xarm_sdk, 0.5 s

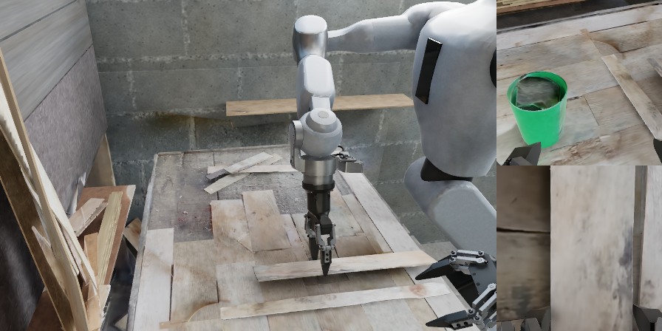R 380 233 25, -3 35 -94, -10 93 35, 67. L 276 450 155, 79 -21 -58, -24 -97 3, 90. Camera 581 867 639, -6 -87 -49, -100 6 1
right.set_servo_cartesian([380.1, 232.7, 25.2, 159.7, 0.3, -174.1])
right.set_gripper_position(635)
left.set_servo_cartesian([276.4, 449.9, 154.7, 177.1, -54.6, -11.8])
left.set_gripper_position(850)

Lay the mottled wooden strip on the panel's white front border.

right.set_servo_cartesian([380.0, 228.9, 33.6, 159.6, 0.2, -174.1])
right.set_gripper_position(690)
left.set_servo_cartesian([276.3, 449.7, 154.5, 177.1, -54.5, -11.8])
